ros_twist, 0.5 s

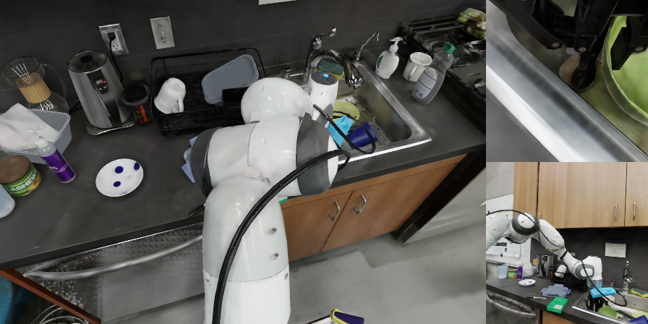R 554 -419 87, 2 -3 -100, 63 -78 3, 27. Camera 0 19 927, 57 -21 -79, -34 -94 1

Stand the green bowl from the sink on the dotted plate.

twist: {linear: {x: 0.000, y: 0.001, z: -0.004}, angular: {x: 0.00, y: 0.00, z: 0.00}}
gripper: {position: 0.024}
